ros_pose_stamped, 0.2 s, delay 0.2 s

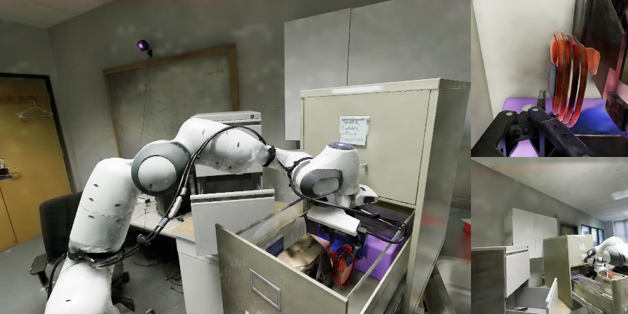R 538 -470 279, 19 -4 -98, 26 96 2, 66. Camera -172 -552 744, 81 54 -23, 54 -84 -6
pose: {position: {x: 0.5378, y: -0.4699, z: 0.2787}, orientation: {x: 0.132, y: 0.987, z: -0.005, w: 0.095}}
gripper: {position: 0.0664}

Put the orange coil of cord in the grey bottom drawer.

pose: {position: {x: 0.5496, y: -0.4755, z: 0.2604}, orientation: {x: 0.127, y: 0.987, z: -0.011, w: 0.101}}
gripper: {position: 0.0223}
